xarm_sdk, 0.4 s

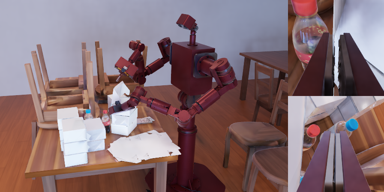R 492 -93 353, 69 30 -66, 70 -50 51, 0. L 545 32 183, 16 -84 -51, -98 -19 1, 2. Camera 949 1677 903, -32 -88 -34, -94 34 0
right.set_servo_cartesian([491.9, -93.1, 353.4, 142.5, -33.6, 77.3])
right.set_gripper_position(0)
left.set_servo_cartesian([545.0, 31.8, 183.3, 179.1, -59.1, -78.2])
left.set_gripper_position(19)

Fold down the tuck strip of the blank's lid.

right.set_servo_cartesian([492.7, -93.6, 335.1, 143.1, -33.4, 77.1])
left.set_servo_cartesian([545.1, 31.7, 183.5, 179.1, -59.1, -78.2])
left.set_gripper_position(0)
